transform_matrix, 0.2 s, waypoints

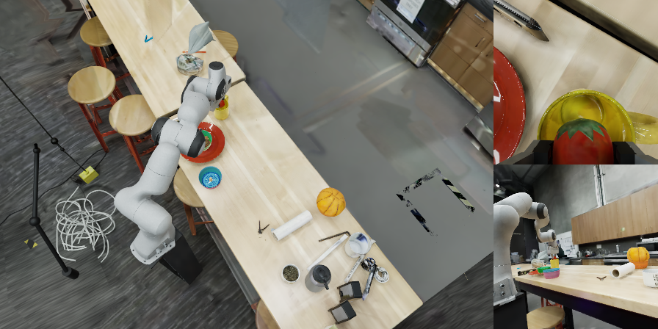R 708 240 125, 0 0 -100, 97 22 0, 43. Camera -101 -624 1684, 35 29 -89, 64 -77 0
matrix: -0.223 0.975 -0.001 0.708 0.975 0.223 0.001 0.240 0.001 -0.001 -1.000 0.125; gripper: 0.043

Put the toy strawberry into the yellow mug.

matrix: -0.225 0.974 0.002 0.710 0.974 0.225 0.003 0.242 0.002 0.003 -1.000 0.118; gripper: 0.039
